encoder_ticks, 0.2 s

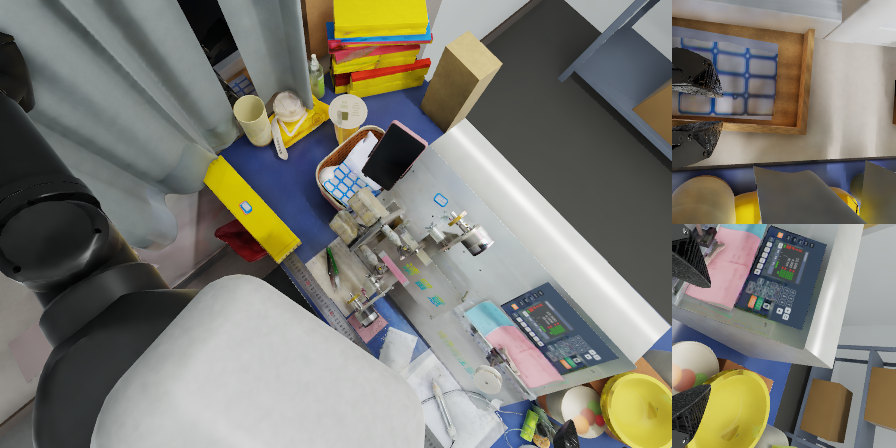R joints 3 -8 -47 -129 31 46 93, 378 -448 221, 76 30 -58, 39 -92 2, 92. L joints 105 87 72 -81 84 32 -12, 329 638 39, 35 0 -94, 1 -100 0, 23. Camera 174 23 857, 15 18 -97, 76 -65 0
2087,1960,1512,576,2405,2575,3104,92,3246,3043,2872,1132,3007,2411,1911,23

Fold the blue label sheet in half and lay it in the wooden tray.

2087,1960,1512,576,2405,2575,3104,92,3234,3027,2887,1114,2999,2436,1915,24
